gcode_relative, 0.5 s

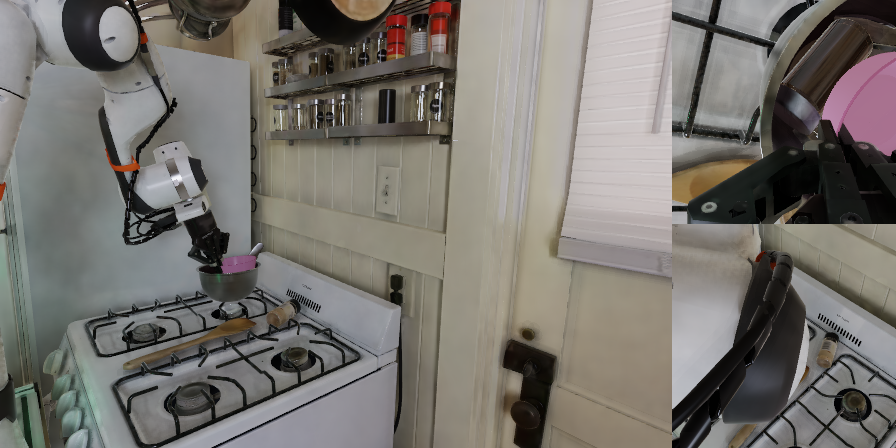R 503 338 147, 33 -6 -94, 91 30 29, 3. Camera 77 -646 463, 64 75 -18, 76 -64 2

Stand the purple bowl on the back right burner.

G91 G1 X-1.9 Y0.5 Z56.2 A0.0 B0.0 C0.0 S0.0
